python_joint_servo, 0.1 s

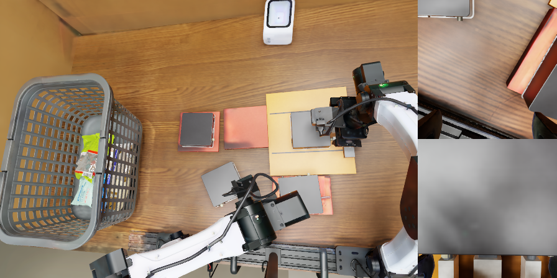R joints 5 116 74 -49 -19 -86, 354 -166 29, -1 31 -95, 100 4 0, 87. L joints -65 85 56 -62 -3 -93, 107 36 101, 5 2 -100, 45 -89 0, 68. Camera 145 -11 858, 21 24 -95, 4 -97 -24
right.servo_j([0.083, 2.018, 1.287, -0.855, -0.326, -1.507])
right.gripper.move(0.087)
left.servo_j([-1.139, 1.477, 0.984, -1.087, -0.060, -1.617])
left.gripper.move(0.068)

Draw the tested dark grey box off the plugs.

right.servo_j([0.153, 2.027, 1.283, -0.821, -0.334, -1.415])
right.gripper.move(0.086)
